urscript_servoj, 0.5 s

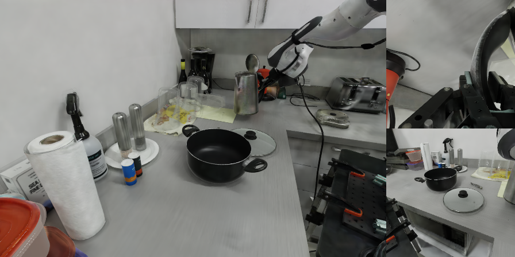R joints -50 44 16 -96 25 175 -46, 651 -484 166, 58 -21 -79, 34 94 1, 27. Camera 254 646 492, 56 -68 -48, -77 -64 1
servoj([-0.8686, 0.7673, 0.2809, -1.6731, 0.4390, 3.0534, -0.7988])
rq_move(178)

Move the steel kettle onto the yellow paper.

servoj([-0.7368, 0.8969, 0.2458, -1.4220, 0.4071, 2.9860, -0.7191])
rq_move(254)
